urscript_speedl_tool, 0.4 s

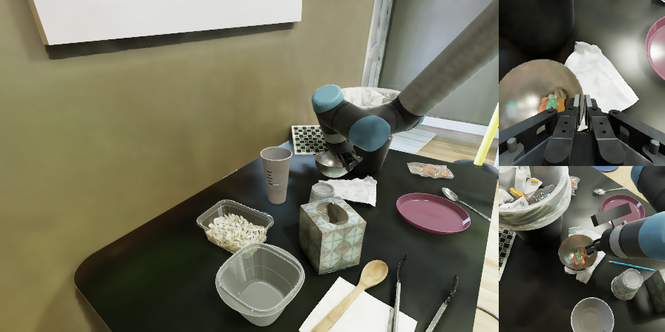R 291 429 791, 38 85 36, 53 11 -84, 6. Camera 553, -2 47 88, 100 4 0

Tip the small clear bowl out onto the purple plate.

speedl(in_tool([0.044, 0.240, -0.017, -0.77, -0.29, 0.63]), a=5)
rq_move(255)
